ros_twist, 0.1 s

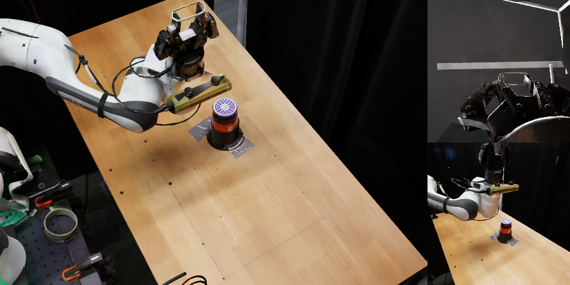R 552 45 546, 2 -21 98, 100 8 0, 43. Camera 295 -613 1157, 24 51 -83, 90 -43 -1

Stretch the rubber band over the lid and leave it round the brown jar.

twist: {linear: {x: 0.000, y: 0.000, z: 0.000}, angular: {x: 0.00, y: 0.00, z: 0.00}}
gripper: {position: 0.043}
